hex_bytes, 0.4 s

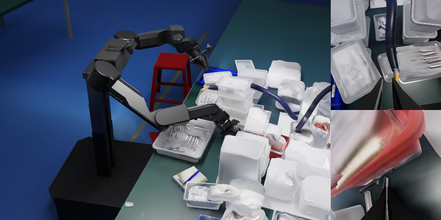R 389 1233 1542, 69 70 -17, -67 55 -50, 2. L 233 1022 1907, 59 75 -30, -46 0 -89, 15. Base. Camera 1248, 0 56 83, 100 0 0

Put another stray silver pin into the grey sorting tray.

7F48307997C28127DEFFF800800800800800800D9B800800800
